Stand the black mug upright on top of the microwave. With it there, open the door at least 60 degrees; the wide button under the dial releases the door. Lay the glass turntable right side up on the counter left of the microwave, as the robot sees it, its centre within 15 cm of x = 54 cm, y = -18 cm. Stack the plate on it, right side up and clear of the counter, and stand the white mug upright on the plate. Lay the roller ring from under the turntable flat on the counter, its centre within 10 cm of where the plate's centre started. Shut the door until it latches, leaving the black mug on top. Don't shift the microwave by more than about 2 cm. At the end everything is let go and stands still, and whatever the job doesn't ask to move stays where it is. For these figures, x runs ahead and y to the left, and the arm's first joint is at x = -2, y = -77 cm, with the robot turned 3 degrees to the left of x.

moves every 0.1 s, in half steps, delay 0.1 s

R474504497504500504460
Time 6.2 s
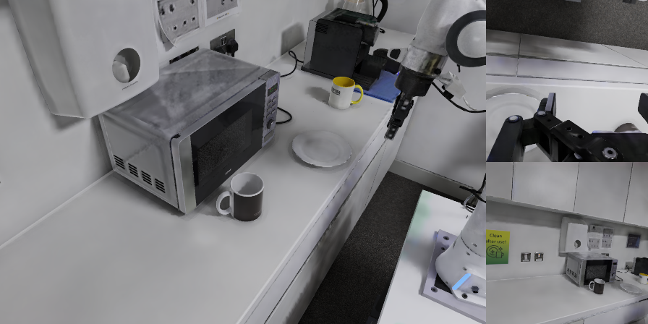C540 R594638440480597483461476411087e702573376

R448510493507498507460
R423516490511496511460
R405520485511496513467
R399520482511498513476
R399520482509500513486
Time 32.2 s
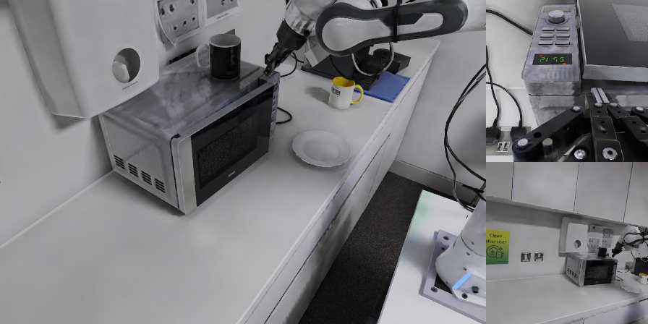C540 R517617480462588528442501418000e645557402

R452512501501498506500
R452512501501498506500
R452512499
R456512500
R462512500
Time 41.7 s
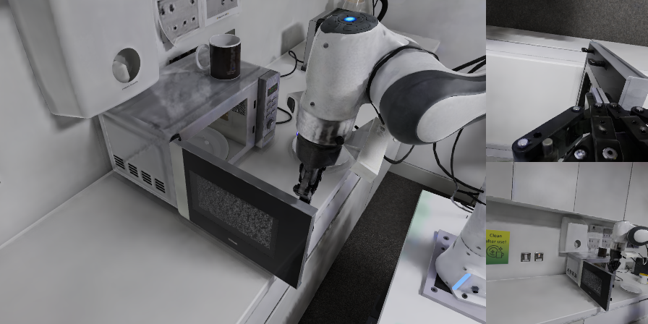C540 R533630372497600502456500410000e655556387

R503498506
R504498504
R504498504
R504498502
R504498502
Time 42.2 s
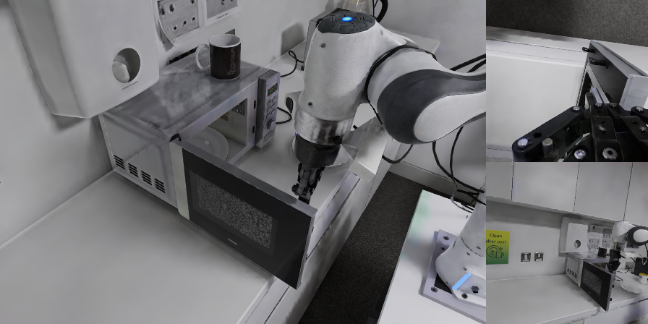C540 R533630372497600502456500410000e654556387

R504498502
R504498502
R504498502
R504500502
R504502502
R504504502
R502504502
R502504502
R502504502
hold
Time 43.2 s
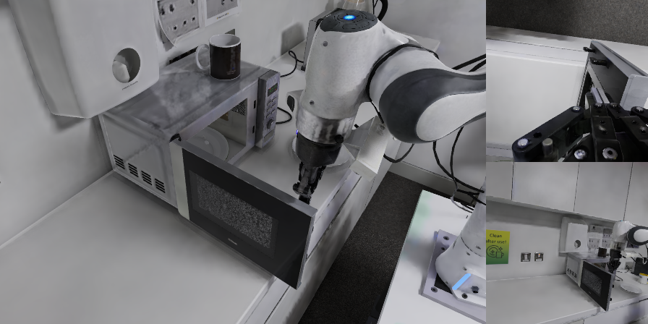C540 R533629373497600502456501410000e655556387

hold
hold
hold
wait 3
R502500518506492503524
R506500537514486503524
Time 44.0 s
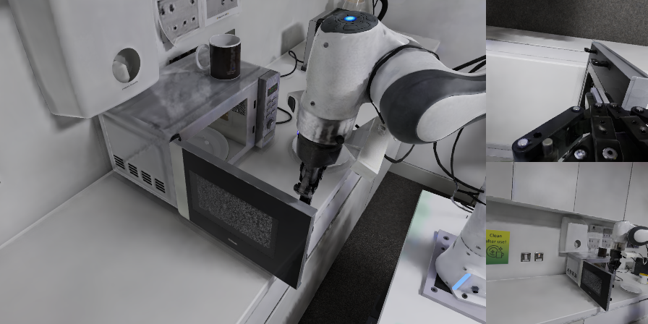C540 R534630373497600503456501410001e655556387

R510502563523480506522
R512504580531476509512
R503510591535472512500
R497516594535470514500
R489522593535468514500
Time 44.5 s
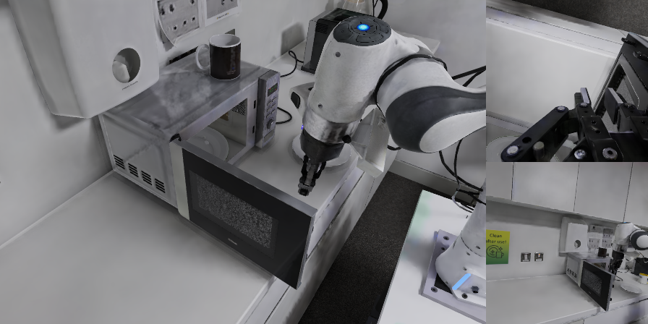C540 R535631388492597522469518407024e659557385

R483526593535468512500
R477528588537468512500
R471530586537468512500
R466534581537466512500
R462536577539466512500
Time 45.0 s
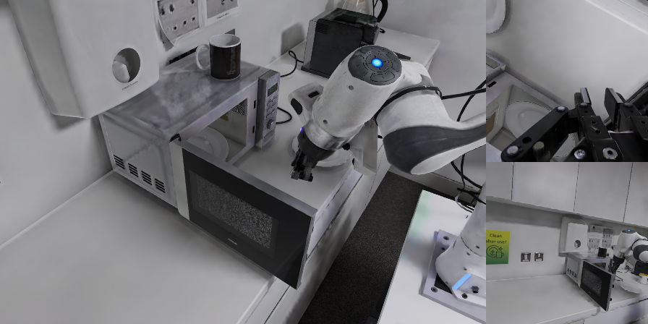C540 R531636406480588543485541410024e662557383

R457540568539464510500
R454544562539464510500
R449548551539466510500
R441554544537468510500
R436560534535468510500
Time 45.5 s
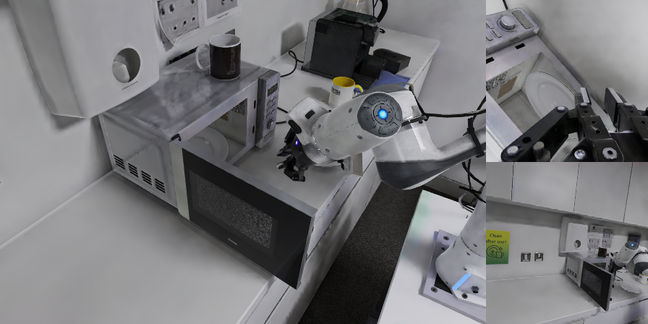C540 R524643421464570561502566425024e658557383

R431564527535468510500
R425566523533468509500
R422568518531468511500
R416568514529468511500
R412564513529468511500
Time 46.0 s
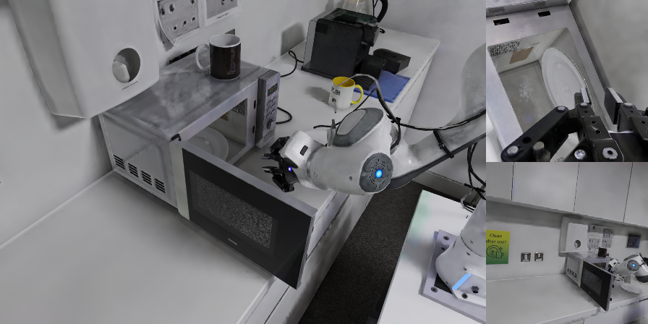C540 R516653429447549569514585450024e646557388

R408560515531470511500
R406562517531470511500
R404564519529472511500
R403566521525476511500
R420554514513484509500
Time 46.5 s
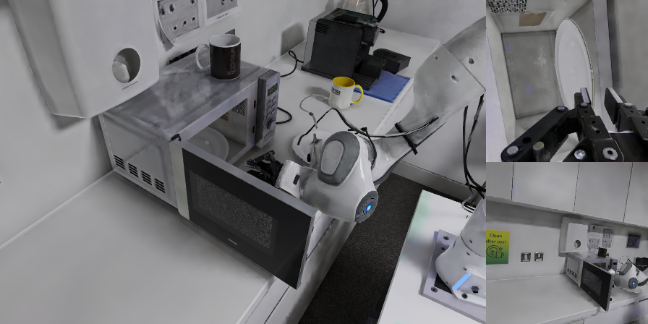C540 R504662435432528567518596479024e631560401

R428548517507488509500
R434540518503492508500
R440532518501494508500
R446530517499496506500
R455526510497496506500
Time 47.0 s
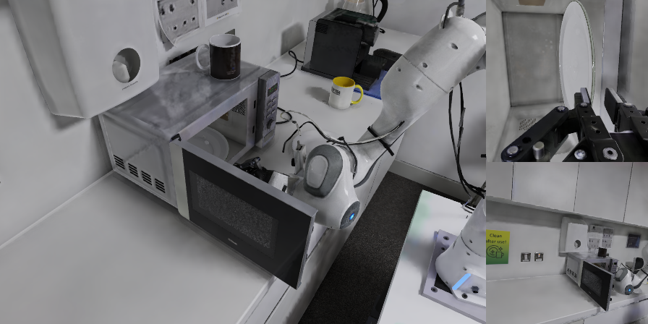C540 R496667439427522565518597487024e622565410

R459522508497498506500
R463520506495500506500
R465520507496500504500
R465520507
R465520507
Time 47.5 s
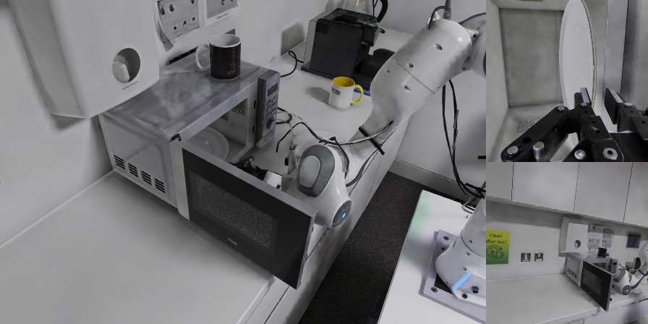C540 R493669441426521564517598488024e618567414

R465520507
R470520503
R472520499
R476518496
R479516494
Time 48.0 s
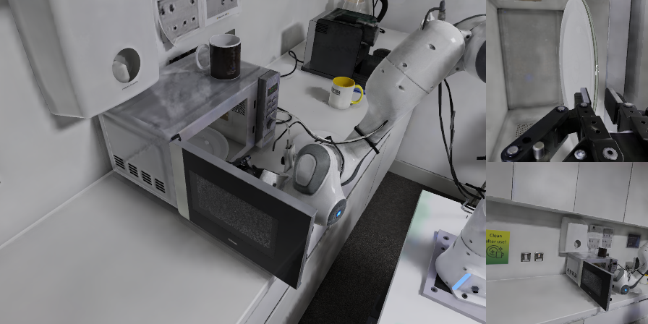C540 R491670443426521564517598487024e617568416

R480516494
R480516494
R482514494
R486512497
R492506499
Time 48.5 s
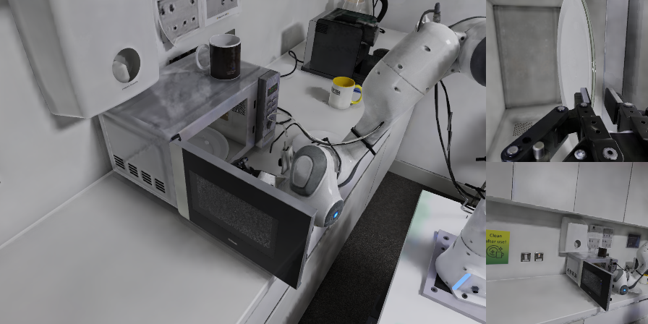C540 R489671442426521564517598486024e615570416

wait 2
R504494500
R504496500
R504496498
R504496498
R504496498
R504496498
R504496500
R504496500
R504496500
R504496500
R504496500
R504498500
R504498500
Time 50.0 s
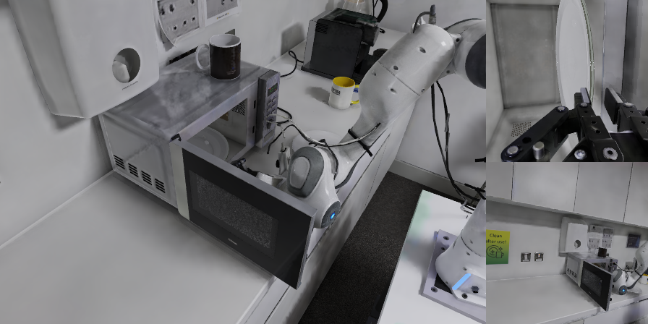C540 R488672442426521564516598486024e614570417

R504500498
R504500498
hold
hold
hold
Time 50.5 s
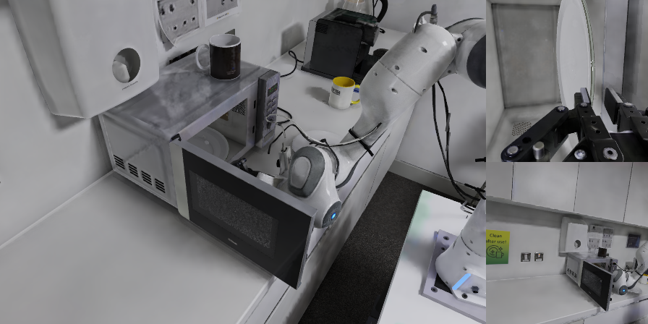C540 R488672442426521564516598487024e614570417

R496506504
R489510507
R485512511
R479516514
R472516515
R466516517
R462516518
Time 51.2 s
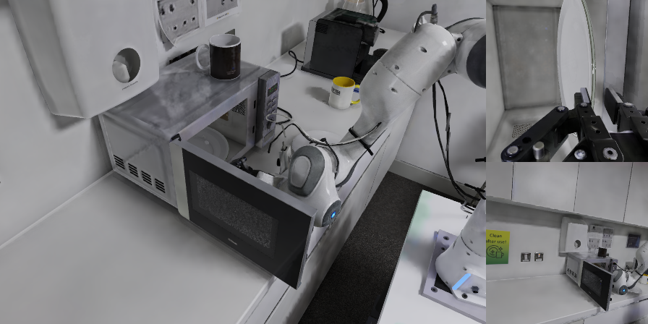C540 R488671444426521564516598487024e614570417

R458518518
R458520518
R456520518
R458520518
R458518518
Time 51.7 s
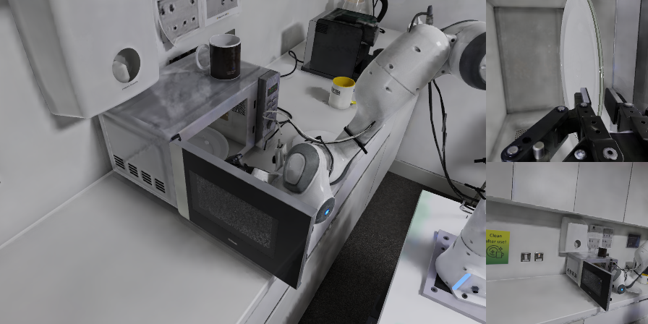C540 R485671447426519564514598487024e613572418

R463512512
R467506509
R471498505498496496500
R471492507
R469492511
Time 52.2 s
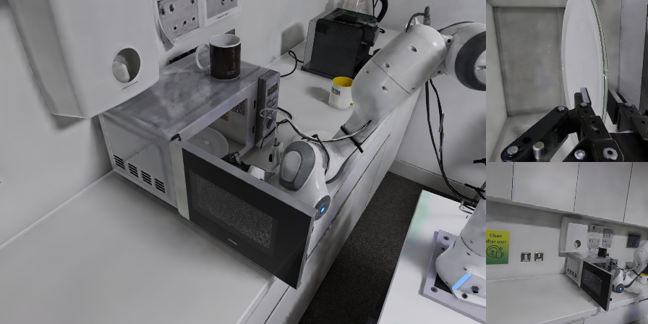C540 R483670448426520564514598486024e612573419

R466492515
R468494517
R466496519
R464500521
R464502521
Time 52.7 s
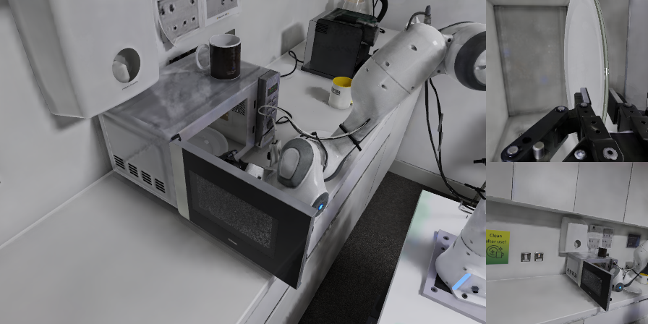C540 R482669449426520564514598486024e612573419

R466506517
R469508513
R471510511
R471510509
R475510510
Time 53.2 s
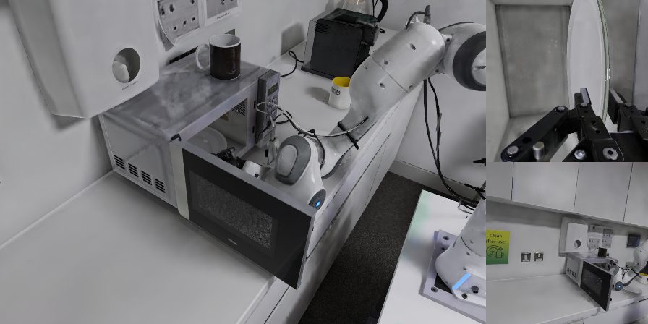C540 R480669450426520564514598487024e611573420

R481508506
R490506503
R496504500
R502502496
R506500497
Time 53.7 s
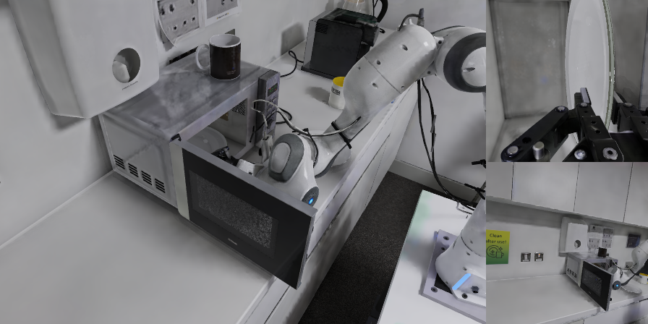C540 R476670452426521563516598486024e609575422

R506500497
R506500497
R506500497
R506498497
R506498499
R506498499
R506498499
R506498499
R506498499
R504496498
R504494500
R502492500
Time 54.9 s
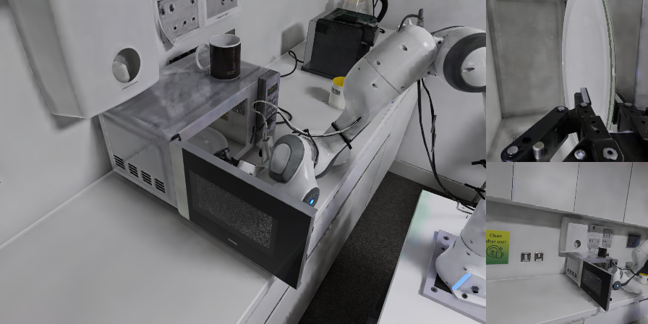C540 R477671451425521563516598486024e609575422

R502492500
R502492500
R502492500
R502494500
R502496500
hold
R500500502500502500476
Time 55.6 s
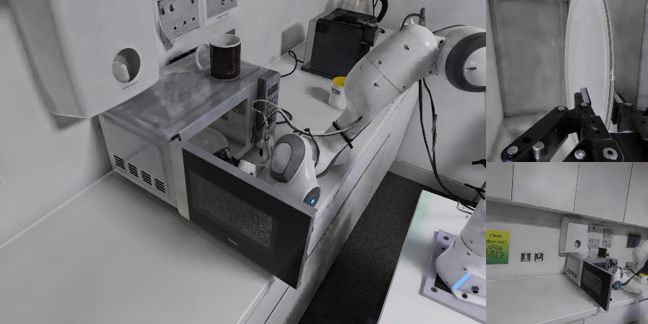C540 R477670451425521563516598487024e610575422

R500500502500502500476
R500500502500502500479
R500498502500502500488
R498498502500502500491
R498496502500502502491
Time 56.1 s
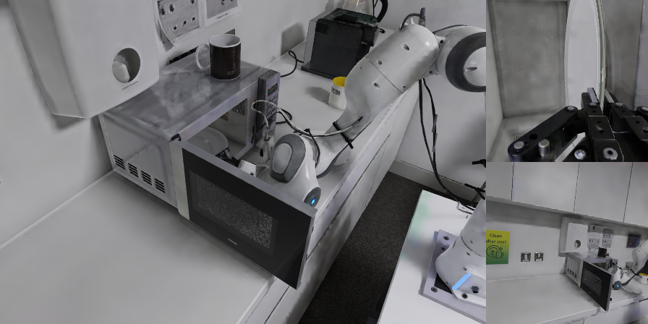C540 R477670451426521563516598486009e610575421

R498470502500500500491
R498442500
R522434484
R543428468
R556434461
